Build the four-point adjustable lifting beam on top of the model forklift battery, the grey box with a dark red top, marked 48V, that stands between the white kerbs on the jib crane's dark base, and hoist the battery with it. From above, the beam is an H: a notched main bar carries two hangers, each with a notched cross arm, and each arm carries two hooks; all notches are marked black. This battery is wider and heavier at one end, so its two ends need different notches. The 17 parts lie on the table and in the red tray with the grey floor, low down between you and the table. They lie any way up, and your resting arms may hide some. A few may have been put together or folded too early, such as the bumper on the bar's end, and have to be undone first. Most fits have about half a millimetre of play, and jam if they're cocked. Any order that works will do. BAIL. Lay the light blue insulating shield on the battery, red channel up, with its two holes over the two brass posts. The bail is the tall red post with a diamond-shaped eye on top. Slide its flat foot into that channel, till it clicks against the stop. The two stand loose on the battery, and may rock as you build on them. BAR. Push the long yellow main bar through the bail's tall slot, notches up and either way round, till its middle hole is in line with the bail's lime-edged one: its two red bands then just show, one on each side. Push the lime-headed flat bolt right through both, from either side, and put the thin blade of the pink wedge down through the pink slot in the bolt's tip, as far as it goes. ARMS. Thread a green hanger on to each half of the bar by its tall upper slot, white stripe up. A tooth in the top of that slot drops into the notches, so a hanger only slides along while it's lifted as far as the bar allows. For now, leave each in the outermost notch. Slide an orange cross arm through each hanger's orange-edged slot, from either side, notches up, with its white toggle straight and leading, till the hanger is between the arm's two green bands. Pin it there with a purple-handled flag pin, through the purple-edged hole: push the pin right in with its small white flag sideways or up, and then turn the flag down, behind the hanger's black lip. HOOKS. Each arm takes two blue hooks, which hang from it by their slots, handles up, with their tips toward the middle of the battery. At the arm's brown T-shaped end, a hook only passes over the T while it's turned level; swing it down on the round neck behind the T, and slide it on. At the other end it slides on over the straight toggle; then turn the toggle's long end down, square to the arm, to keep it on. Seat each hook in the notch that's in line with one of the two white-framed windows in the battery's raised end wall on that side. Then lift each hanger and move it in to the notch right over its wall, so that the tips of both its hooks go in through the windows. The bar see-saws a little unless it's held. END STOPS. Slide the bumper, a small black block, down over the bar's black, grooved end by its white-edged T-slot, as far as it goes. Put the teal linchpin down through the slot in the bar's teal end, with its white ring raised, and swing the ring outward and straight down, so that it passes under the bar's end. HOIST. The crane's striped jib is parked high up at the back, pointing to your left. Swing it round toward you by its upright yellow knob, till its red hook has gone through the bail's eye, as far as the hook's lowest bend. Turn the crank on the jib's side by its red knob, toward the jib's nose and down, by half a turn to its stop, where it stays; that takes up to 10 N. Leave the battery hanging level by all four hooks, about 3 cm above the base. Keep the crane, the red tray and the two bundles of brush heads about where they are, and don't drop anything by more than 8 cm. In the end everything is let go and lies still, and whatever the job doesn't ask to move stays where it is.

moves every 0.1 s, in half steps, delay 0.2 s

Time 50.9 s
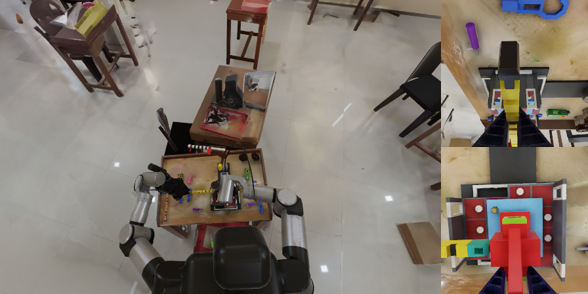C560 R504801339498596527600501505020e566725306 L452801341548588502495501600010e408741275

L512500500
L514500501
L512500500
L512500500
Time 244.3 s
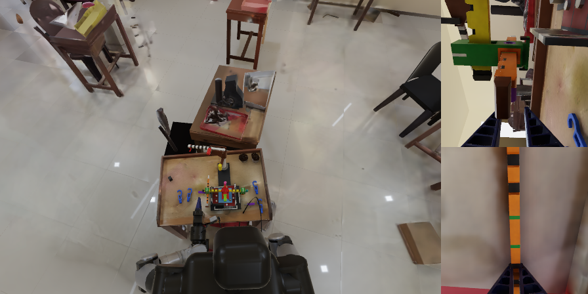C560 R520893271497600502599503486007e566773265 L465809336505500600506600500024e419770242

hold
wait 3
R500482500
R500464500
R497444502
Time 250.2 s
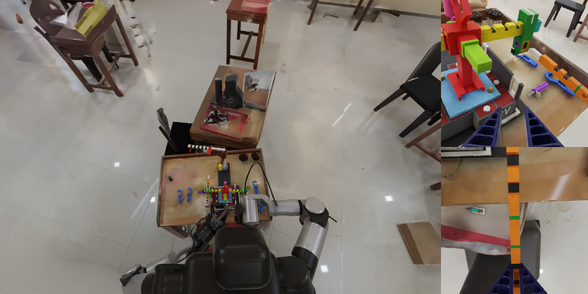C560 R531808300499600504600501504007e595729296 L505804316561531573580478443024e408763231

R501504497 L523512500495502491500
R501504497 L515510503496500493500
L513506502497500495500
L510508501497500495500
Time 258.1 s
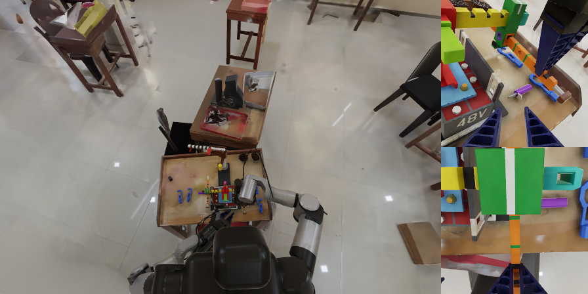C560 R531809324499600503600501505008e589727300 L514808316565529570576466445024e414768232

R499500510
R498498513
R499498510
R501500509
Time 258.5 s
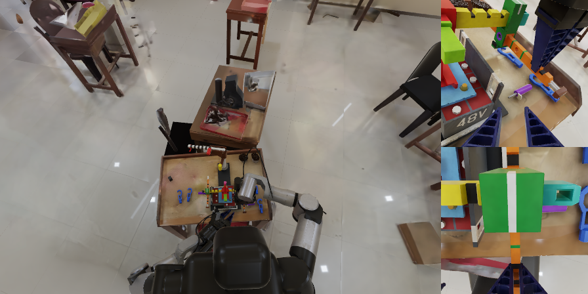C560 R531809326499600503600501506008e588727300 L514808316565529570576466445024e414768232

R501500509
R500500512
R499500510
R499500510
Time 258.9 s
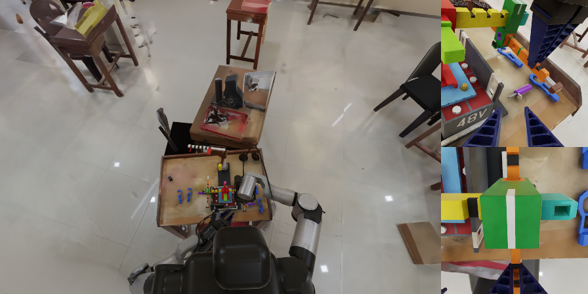C560 R531808328499600503600501506008e587727301 L514808316565529570576466445024e414768232

R499500510
R500500512
R499500510
R499498510
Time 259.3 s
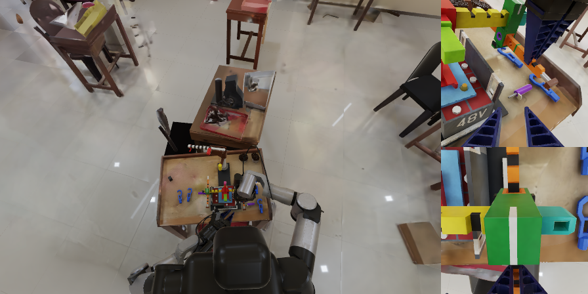C560 R530809330499600503600501506008e586727301 L514808316565529570576466445024e414768232

R500498512
R500500512
R501500509
R501500509
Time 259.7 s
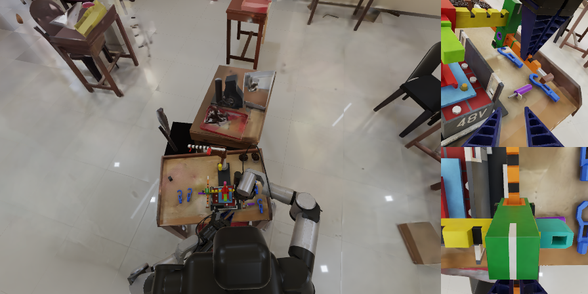C560 R530808332499600503600501506008e585727302 L514808316565529570576465445024e414768232

R500500512
R498500513
R498500508
hold
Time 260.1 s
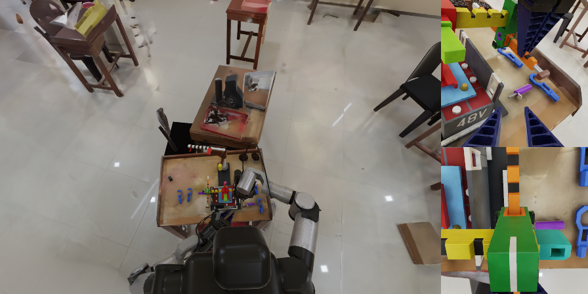C560 R530808334499600503600501506008e584727302 L514808316565529570576465445024e414768232

hold
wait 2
R501500502500500500514
R500500500500500500512
R500500500500502500509
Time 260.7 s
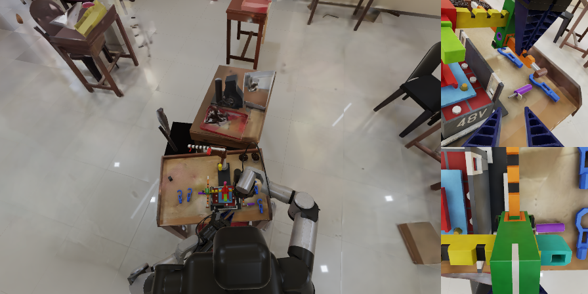C560 R530808335499600503600501505008e583727302 L514808316565529570576465445024e414768232

hold
hold
hold
R500486500
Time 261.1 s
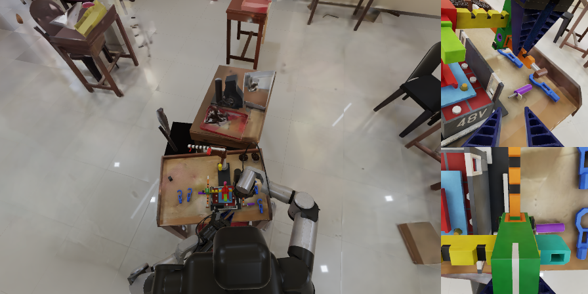C560 R530808335499600503600501505018e583726302 L514808316565529570576465445024e414768232

R502472499
R503454501
R502444499
R529462495500510500522
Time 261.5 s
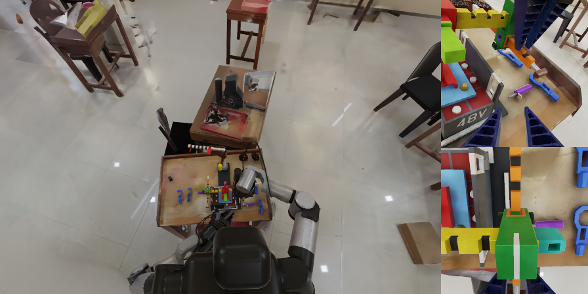C560 R530805335498600503600501505018e585725302 L514808316565529570576465445024e414768232

R560486488500522500522
R559500487499520498512
R539506487500524500500
R534510487498532501500
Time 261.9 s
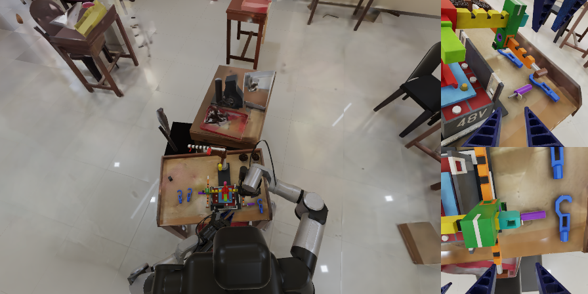C560 R537798334499600504600501495039e591721301 L514808316565529570576465445024e414768232

R534518487498536501500
R525520488500538500500
R521522488499538498500
R516522488497536499500
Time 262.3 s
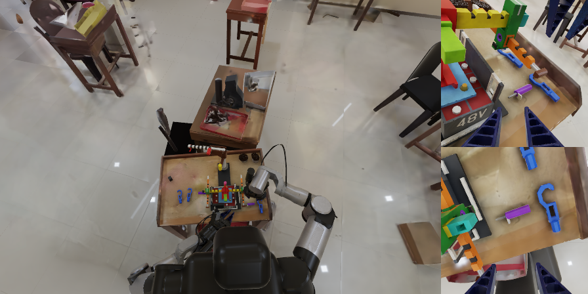C560 R544801331499600503596502471039e597722297 L514808316565529570576465445024e414768232

R515524489498536501500
R515526489500538500500
R515526489499536498500
R515526489499536498500
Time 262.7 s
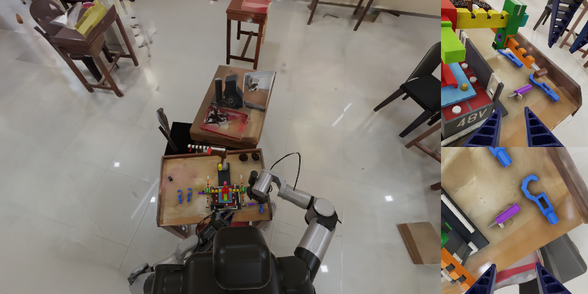C560 R547805329500600503584502446039e600724295 L514808316565529570576465445024e414768232

R515528489500538500500
R516528488498536501500
R516528491497536499500
R516528495499538498500
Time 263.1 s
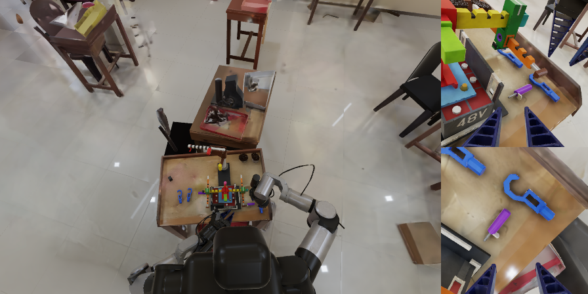C560 R549810327501600502566501425039e603727292 L514808316565529570576465445024e414768232

R514530496500538500500
R515530498498538501500
R512530505497538499500
R509530508499538498500
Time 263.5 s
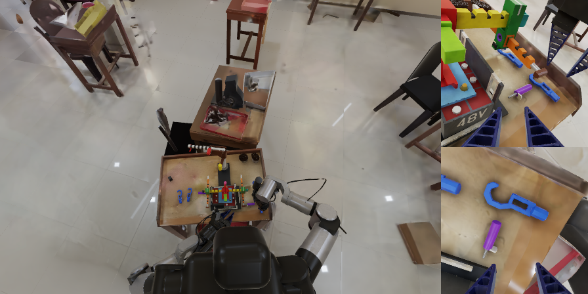C560 R551816326501600501543501410039e604729290 L514808316565529570576465445024e414768232

R499528514500530500500
R497522518500522500500
R494516517499518498500
R495512512499512498500
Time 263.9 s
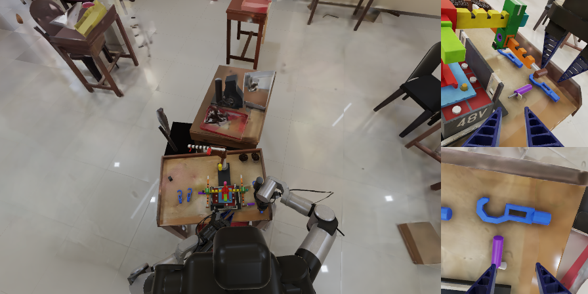C560 R552821329501600500521500402039e603733290 L514808316565529570576465445024e414768232

R497508511500508500500
R499506510500506500500
R496506509500506500500
R494504510500506500500
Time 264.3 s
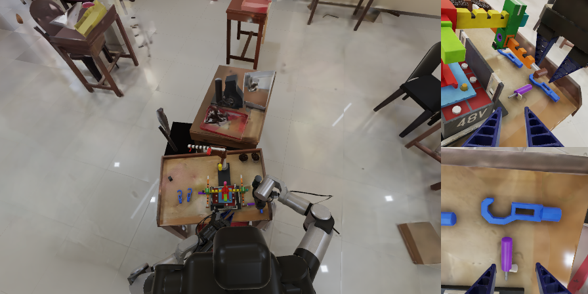C560 R550823331501600500513500401039e601734291 L514808316565529570576465445024e414768232

R494504510500506500500
R494504510
R498504508499504498500
R500502504
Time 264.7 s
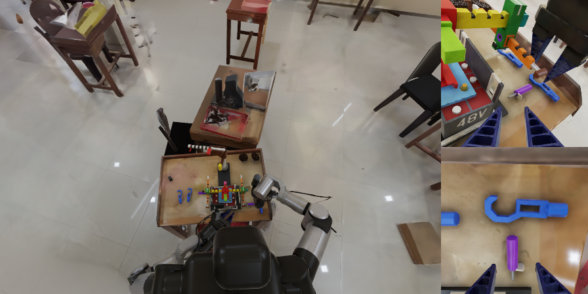C560 R549824333501600499509499400039e599735292 L514808316565529570576465445024e414768232

hold
R504502500
hold
hold
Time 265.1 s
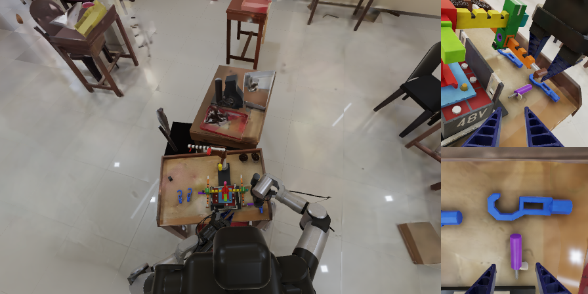C560 R549825334501600499508499400039e597736292 L514808316565529570576465445024e414768232

hold
R500520500498500501500
R500534500495500503500
R501536497494500501500
R501528497
R498524497
R501522497498502501500
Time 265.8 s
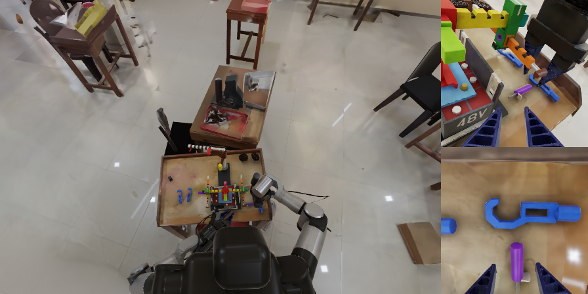C560 R548830334500600497508497400039e595738292 L514808316565529570576465445024e414768232

R501518497
R501516497
R501510497
R502510499
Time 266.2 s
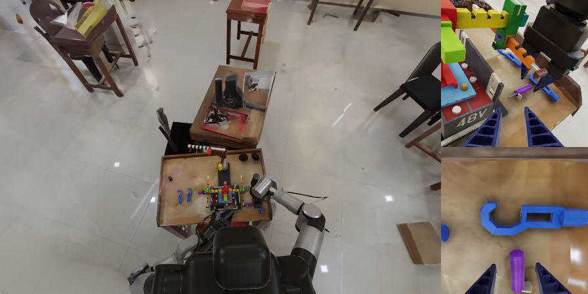C560 R548834334500600496507496400039e594740292 L514808316565529570576465445024e414768232

R502512499
R501514497
R501512497
R499506498498500501461
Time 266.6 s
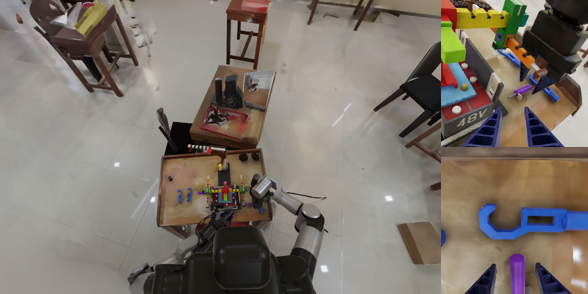C560 R548836334500600496507496400039e593741292 L514808316565529570576465445024e414768232

R502502499500500500461
R500500500500500500475
R499502498500500500488
R501502497500500500488
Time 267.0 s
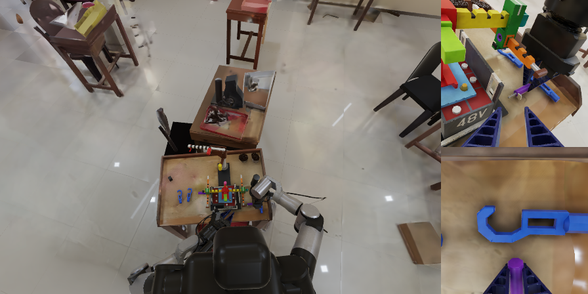C560 R548836334500600496507496400013e593741292 L514808316565529570576465445024e414768232

R499500498500500500488
R500500500
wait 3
R502486499
R502472499
R498452501
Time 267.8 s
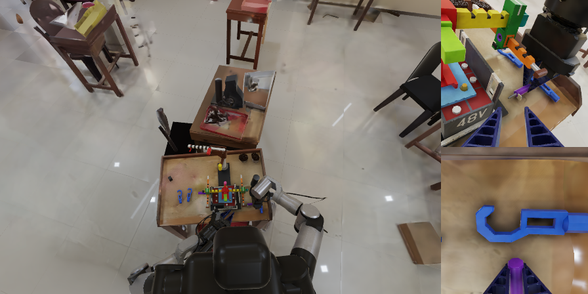C560 R548836333500600496507496400013e593741292 L514808316565529570576465445024e414768232

R495438503
R496458505
R496484505
hold
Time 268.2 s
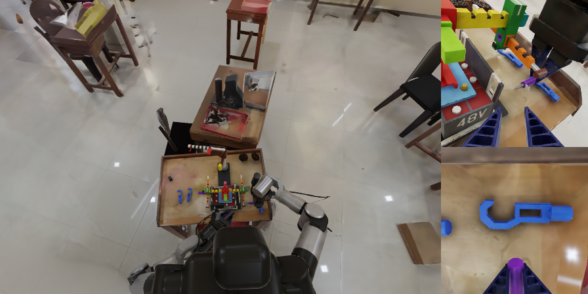C560 R549828333500600496507495400013e596737292 L514808316565529570576465445024e414768233

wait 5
R502498480500496507490 L495492491490498510505
R508496458500494512490 L488486484481498523505
R501494442499492514490 L492470479477504525500
R480488438499490519490 L490472475475506521500
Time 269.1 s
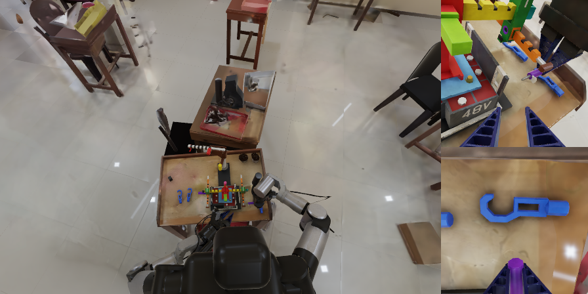C560 R549826331497600496509496400013e599736291 L512809315561537570579467448027e412765237

R464482438500490521490 L490474478478510517500
R459482441501492518490 L486480480480512514500
R461484449500492516490 L488482486484510512500
R460482454501492513490 L488484486484510509500
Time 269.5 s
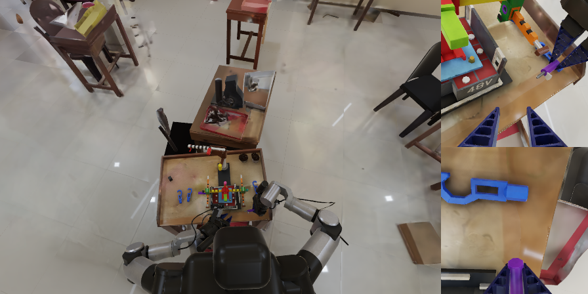C560 R545823319485599495516498401013e608735284 L509805310557558558581469451029e406756254

R452478454502492515490 L487484485483512510500
R451480455500492516490 L482486489484512509500
R453480458499494514490 L485484490484514505500
R447478459501494513490 L483486487483516503500
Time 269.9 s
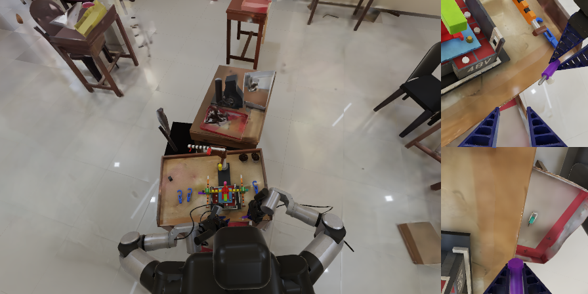C560 R536819309475597495522500402013e611736281 L506804306556570544580467449029e403747263

R446478462501494513490 L482488492486514504500
R441480462501494513490 L482490489485514502500e486454512
R441480465501494513490 L480492486482516501500
R441480465499492514490 L481490490484516500500
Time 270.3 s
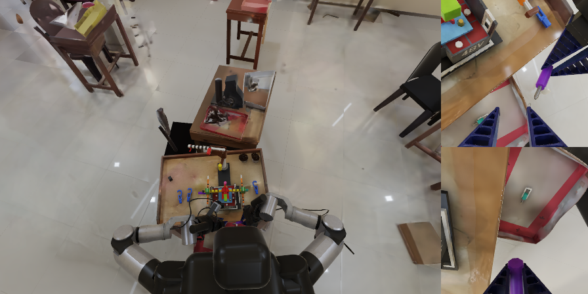C560 R525815302466594494526503403013e611737279 L503801301559576527575462445029e399735269

R447486473500494512490 L483492494487514498500
R454492480500496507490 L484494493489512497500
R461496485500496507490 L485496495492508498500
R469496490501496506490 L489496497493506500500
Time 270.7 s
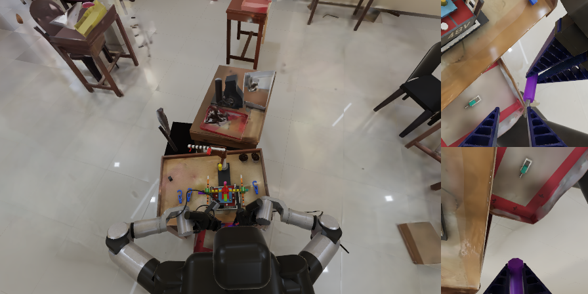C560 R514811296458591492529506405013e608740280 L500800298562578511567454442029e397727271

R477498492 L493498495495506499500
R482498492499498503490 L493498500497506499500
R491500496 L491498496494506497500
L490496494494506497500
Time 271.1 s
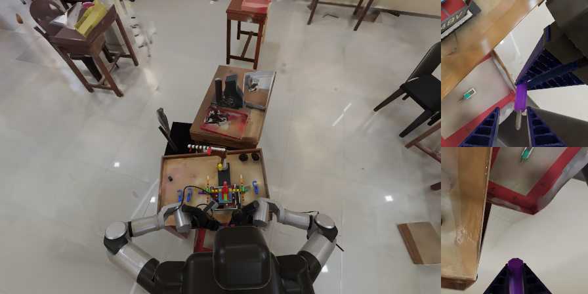C560 R508810294455589492531507405013e606743281 L498799296564577503563450441029e397725271

L489498497494506497500
L492498493494506497500
L491498496494504497500
L492498493494506497500
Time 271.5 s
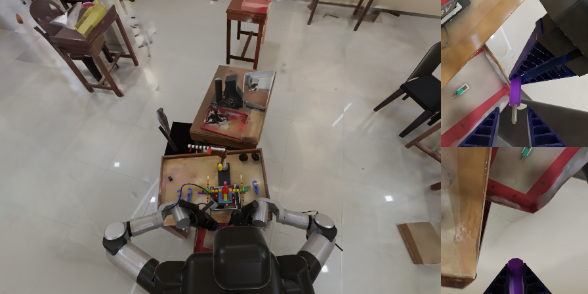C560 R507810294455589492532507405013e605743282 L497798294566575496558445440029e396724270

L492500498
L496500500
hold
hold
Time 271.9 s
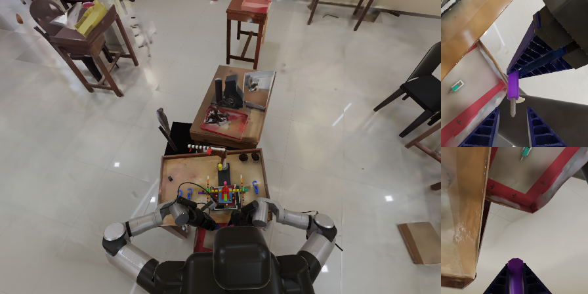C560 R507810294455589491532507405013e605743282 L496798293567573491555442440029e396725270

hold
L512516497501500497500
L522528494
L519526493501498497500
L517520497
L516520495
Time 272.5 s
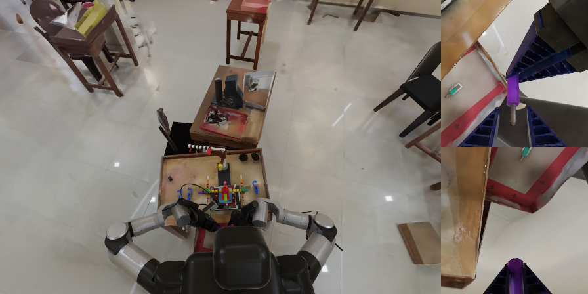C560 R507810294455589491532507405013e605743282 L498801293568573492555442440029e397727270

L514516496
L511514498
L509510499
L509510499
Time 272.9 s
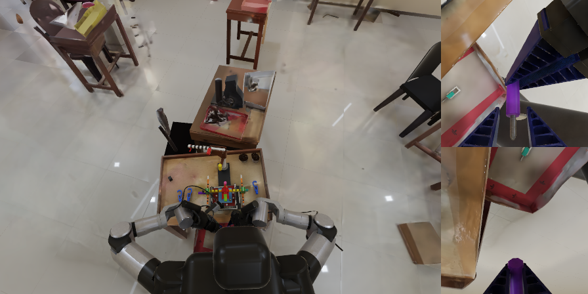C560 R507810294455589491532507405013e605743282 L501805292569572493555442440029e399730271

L510510501
L509510499
L507508500
L504506500
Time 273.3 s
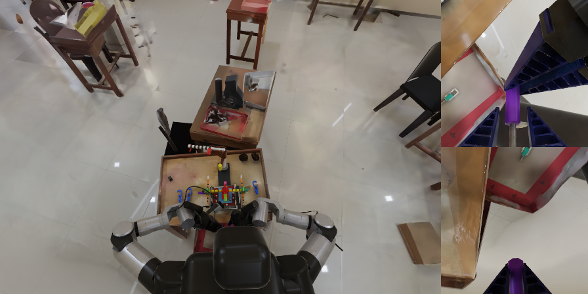C560 R507810294455589491532507405013e605743282 L503806292569572493555442440029e400732272

L503504501499500498471
L501502502499500498471
L501500502500500500484
L501500502500500500488
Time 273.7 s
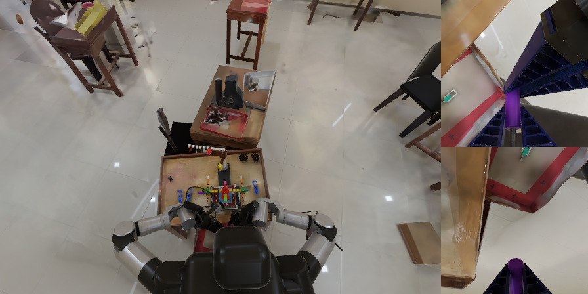C560 R507810294455589491532507405013e605743282 L504807291569572492554441440015e401733272

L501500502500500500488
L501500502500500500487
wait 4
R499498498500500500514
R499498498500500500510
R500500500500500500507
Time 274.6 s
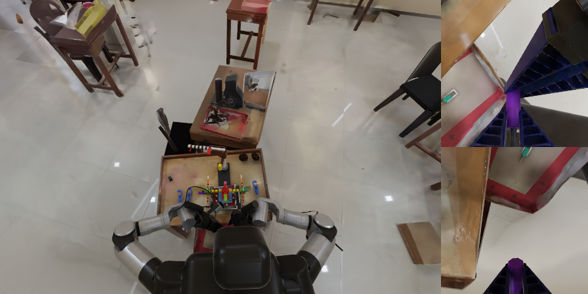C560 R507810294455589491532507405014e605743282 L504808292569572492554441440014e401733272

hold
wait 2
R508484502
R518466503
R530442508
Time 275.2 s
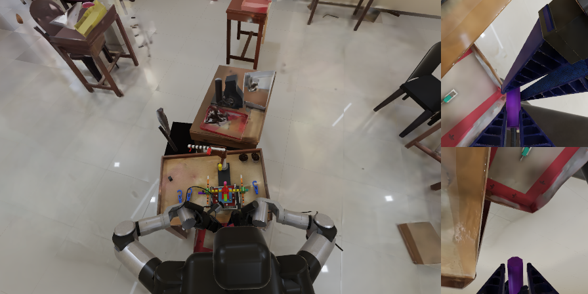C560 R508810294455589491532507405023e606742282 L504808292569572492554441440014e401733272

R536428510
R522454510
R507486505
hold
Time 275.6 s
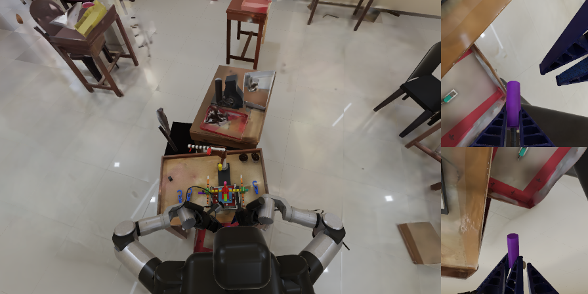C560 R513799295455589491531507405023e610735281 L504808292569572492554441440013e401733272

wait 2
R500478512502502508507 L486496515488494495490
R500458523506502515508 L471492533476488491490
R506448543510504522505 L469480543472482491490
R514446552512504528500 L483466538472482491490
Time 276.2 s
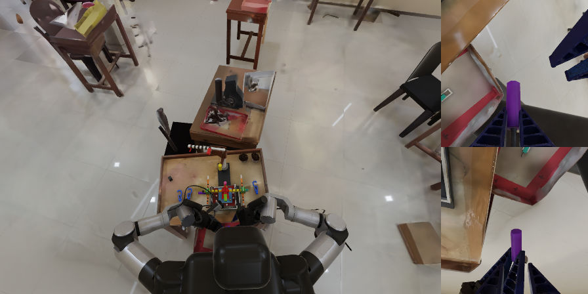C560 R513795297451587493531509405027e613733280 L503806293571569489554436445013e401733272

R519452554513506530500 L491456533471484489490
R520458546513508530500 L494452529468482488490
R517464529514508531500 L495450528468482488490
R514466520514508531500 L497450527471484489490
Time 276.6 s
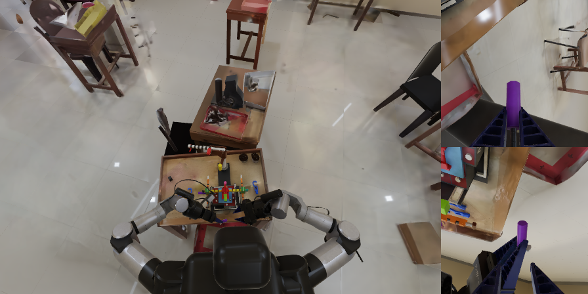C560 R515784306434576501526524406029e620729272 L499798300578560484554422468013e400733272

R506464506513506530500 L499452526471484489490
R499462503513506530500 L499452526470484487490
R498466513511504526500 L499454526468484488490
R497470527508504521500 L501454525468484488490
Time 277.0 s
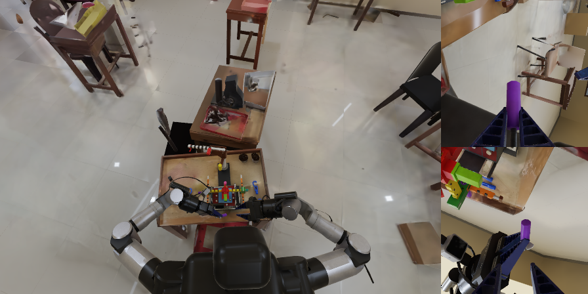C560 R517776309419558510516538409029e625729261 L499788305585549481549413494013e401733272

R498476533506504515500 L504456523471484489490
R500484528503502510500 L503464521474486492490
R500490521501502506500 L504476514482492492490
R500494512 L509480511487494494490e507514500
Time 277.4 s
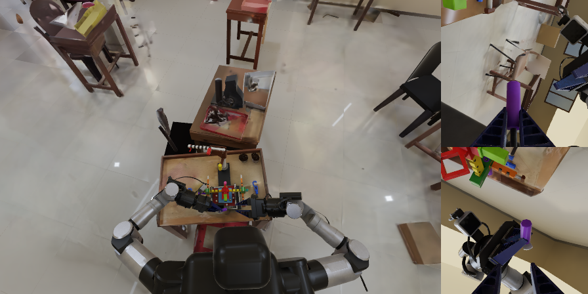C560 R516770313412545515508545411029e625734256 L499779310591538482541411520013e402734273

R500498504 L512482509488494495490
L511486507491496496490
L507490505494496497490
L507490505494496497490
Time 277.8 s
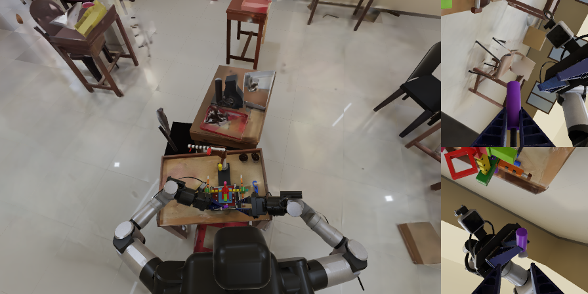C560 R516769315411544516507545411029e624736257 L501774313593533483536412531013e403736274

L506490503494498497490
L506492503495498499490
L506492503495498499490
L506492503
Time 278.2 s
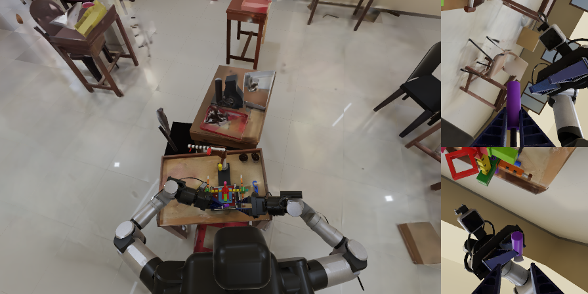C560 R516769315411544516506545411029e624736257 L502773314594530484534413536013e404736274

L505494501
hold
hold
hold
